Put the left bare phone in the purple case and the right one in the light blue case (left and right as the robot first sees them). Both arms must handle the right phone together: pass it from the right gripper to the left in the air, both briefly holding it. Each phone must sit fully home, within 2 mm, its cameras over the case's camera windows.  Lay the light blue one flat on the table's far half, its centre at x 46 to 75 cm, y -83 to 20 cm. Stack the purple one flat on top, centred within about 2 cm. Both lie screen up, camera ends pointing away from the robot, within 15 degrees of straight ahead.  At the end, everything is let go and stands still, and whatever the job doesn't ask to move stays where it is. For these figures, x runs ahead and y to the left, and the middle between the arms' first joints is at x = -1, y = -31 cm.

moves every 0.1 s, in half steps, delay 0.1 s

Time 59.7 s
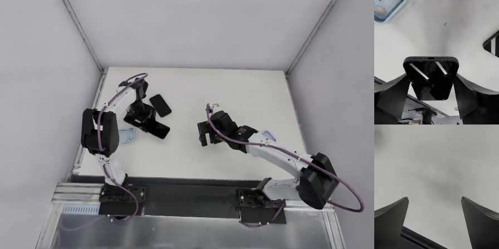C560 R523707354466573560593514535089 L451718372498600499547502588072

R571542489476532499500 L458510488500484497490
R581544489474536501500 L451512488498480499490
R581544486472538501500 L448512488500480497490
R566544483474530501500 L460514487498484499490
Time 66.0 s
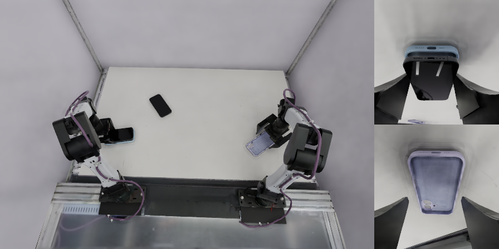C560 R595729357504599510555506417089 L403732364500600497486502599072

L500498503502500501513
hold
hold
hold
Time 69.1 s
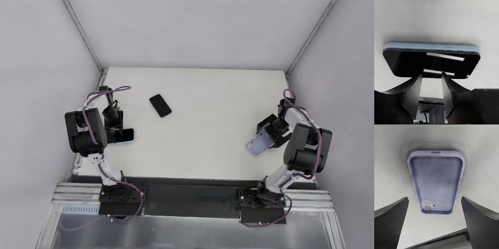C560 R595729357504599510555506417089 L412730366499600501599501516034

L504534505501506496500
L504528505
L505526504
L505524504
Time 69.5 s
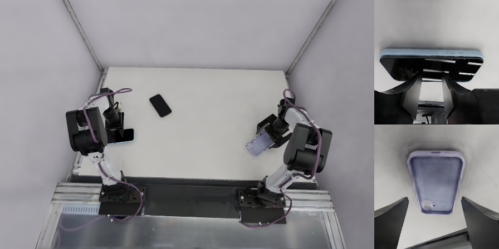C560 R595729357504599510555506417089 L412732366499600501599501514034

L505524504
L505524504
L505522504
L503518502
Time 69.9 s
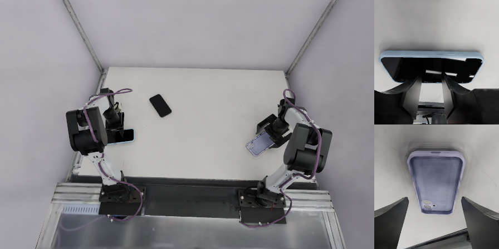C560 R595729357504599510555506417089 L412733366499600501599501514034

L504482501
L504446498
L504446498497540498540
L504450498498580499540
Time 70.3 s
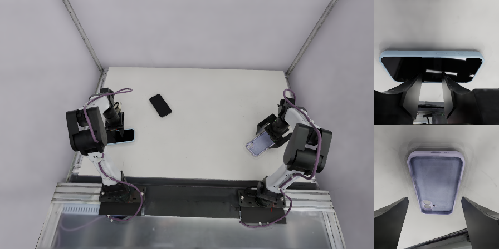C560 R595729357504599510555506417089 L412732366499600501599501512040

L503460500500616500540
L506466499502634501518
L506466499502644501513
L505468496502648501500
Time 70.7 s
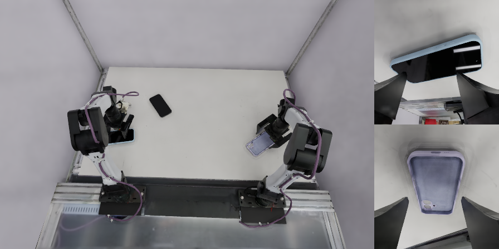C560 R595729357504599510555506417089 L411730366499600500594501465087

L502472494500650503500
L502476494500650503500
L505480496506616495500
L506480502514580485500
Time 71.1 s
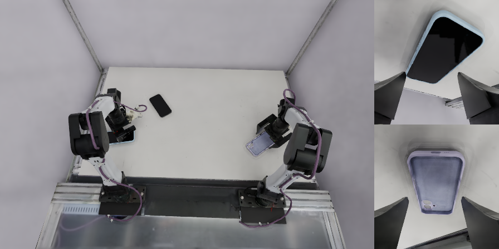C560 R595729357504599510555506417089 L410729365499600500551500414089

L510482507519554475500
L514484508522540464500
L515486507524534458500
L520488507526532457500
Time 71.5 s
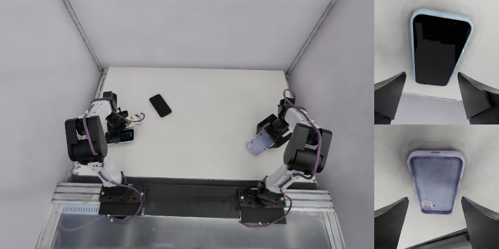C560 R595729357504599510555506417089 L410729365510599505525502403089

L522486507521526466500
L522482507517518475500
L522478507512512484500
L519476505508506489500
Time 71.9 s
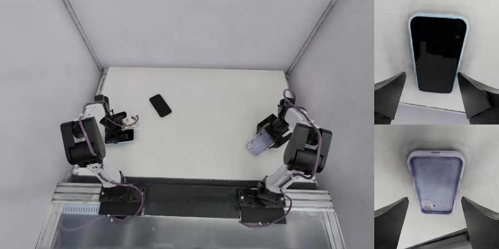C560 R595729357504599510555506417089 L410731366523597510515507401089

L514478501506504492500
L511478498504502491500
L510480497503500492500
L506488495
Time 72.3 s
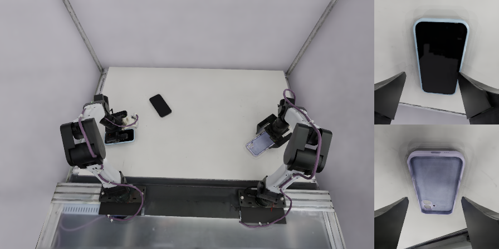C560 R595729357504599510555506417089 L412729367526596513513510401089

L504494495
L501498496
hold
hold
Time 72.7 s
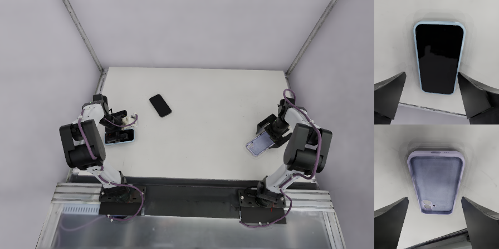C560 R595729357504599510555506417089 L413728366528595513514510401089

L498498503
L499498504
L498498506
L499498504
L498498506
L499498504
L499498504
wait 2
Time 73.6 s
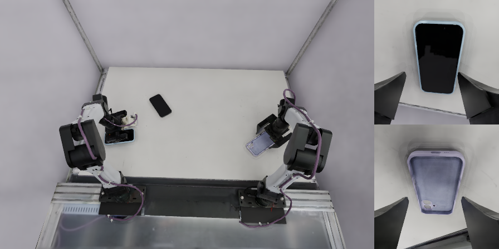C560 R595729357504599510555506417089 L412728367528595513514510401089

hold
R496512495495500504500 L503522492493500500500
R494526491489500504500 L505542484484502498500
R493536487485500506500 L507550480480502497500
R489542484482498507500 L507554478478502496500
R491534488486498505500 L505536484486500499500
R493526492489498504500 L503520490493500500500
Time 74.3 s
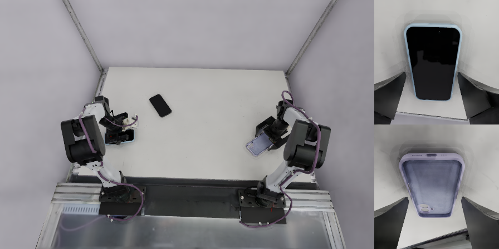C560 R594733355502600504555502417089 L413733365530595507514503401089

R494516495493500502500 L500514493
R494512498 L502514491
R496508499 L502514491
R496508499 L502514491
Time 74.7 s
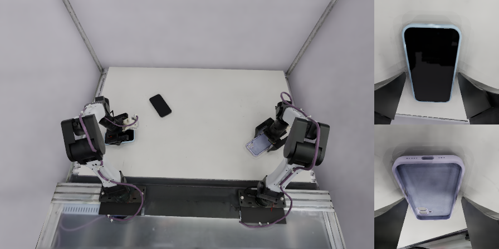C560 R594735355501600502555501417089 L413733365530595506514502401089

R496508499 L502514491494502501465
R496508499 L502512491494502501465
R497506500 L502512491494502501476
R497504500 L502510491496502499481
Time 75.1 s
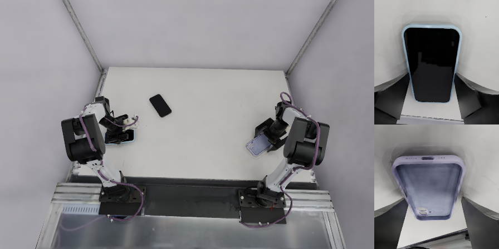C560 R594735354501600501555500417089 L413734365530595506514502401075

L502510491496502499481
L502510491496502499481
R500500503500500500472 L502508491
R500500503500500500472 L502508491
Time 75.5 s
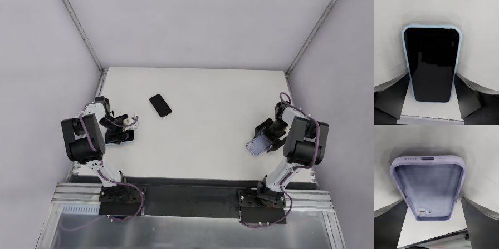C560 R593736354501600500556500417085 L413734365530595506514502401075

R500500503500500500480 L500508493
R500498503500500500488 L502508494
R500498503500500500488 L502508494
R500498503500500500488 L502508494
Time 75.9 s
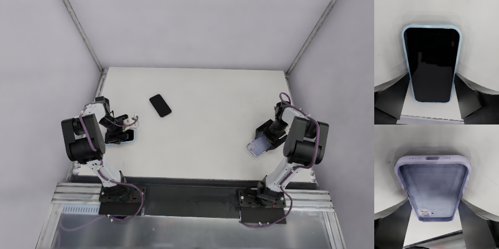C560 R593736354501600500556500417075 L413734365530595506514502401075

L501486496
L501466496
R499478504 L503436510497492500490
R498456503 L505408524498482499490
R489430504501490498490 L507408553504468498490
R479410501501482498490 L509422570508456496490
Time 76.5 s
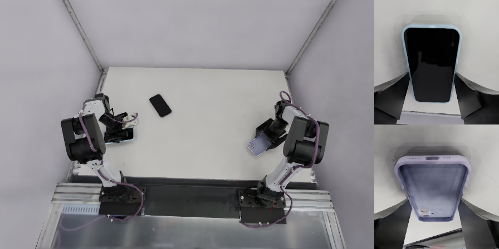C560 R593734355500600499556499417075 L413728366530595504517499402075

R480422497503482500490 L508450549506462495490
R472434494501470498490 L512466550503456492490
R466450489498460499490 L512468560508450493490
R454464490498448499490 L514462584513444493490
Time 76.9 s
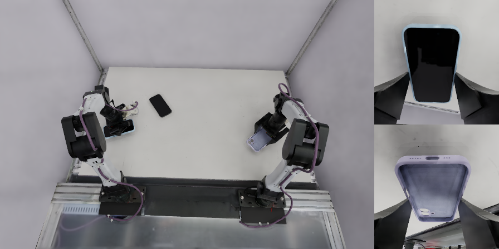C560 R589725357500600499563499422075 L414724372529595508535498406075

R452472494500442497490 L515458599518440493490
R455480493501440498490 L510456606519438495490
R458482496501440498490 L509456607519436495490
R460482500502440497490 L507456606521436496490
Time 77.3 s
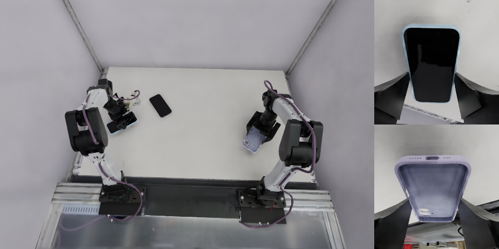C560 R580723356500600498581498441075 L417724382527595516557497418075

R460484502502440497490 L506454608521436496490
R460488502501440496490 L506452608522436497490
R460490502499440494490 L505450612522434497490
R460494502499440494490 L505450612522434497490
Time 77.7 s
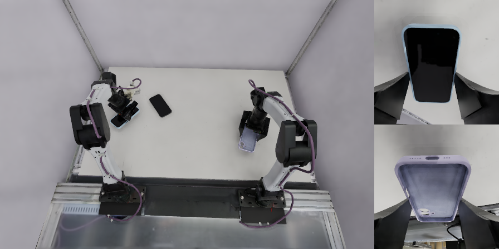C560 R572721357501600499594499466075 L419724393522595524578498437075

R460494502499438494490 L505448612525434497490
R463494502499438494490 L503446611525434497490
R464492505499440494490 L503444611525434497490
R464492505499440494490 L502448610524438498490
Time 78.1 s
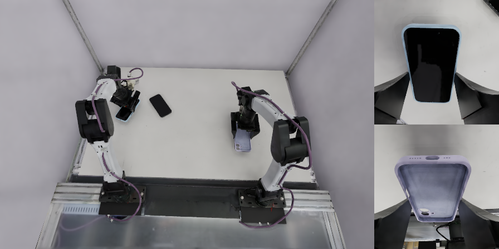C560 R563721358503600499600497494075 L421724404514594531593499462075

R464492505501440496490 L501454604521440499490
R462492504501440496490 L500480583516450499490
R462492504501440496490 L497500563508458499490
R461492508501438496490 L495506539504472501490
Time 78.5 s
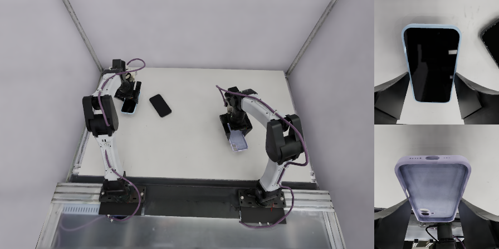C560 R555721358504600500598496522075 L422726415506594535599499486075

R461494508501438496490 L494500531504482501490
R461494508501438496490 L494476528512490501490
R462492506501438496490 L495454534516494502490
R461492508501438496490 L496448535519494502490
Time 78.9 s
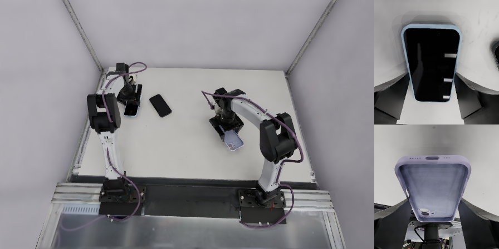C560 R547721359504600501587495548075 L422733415503596529600499494075

R460492510502438494490 L495448536519496502490
R460492510502440494490 L495448536519496502490
R460492510502440494490 L496448535519496502490
R460492510501438496490 L497476528512498501490
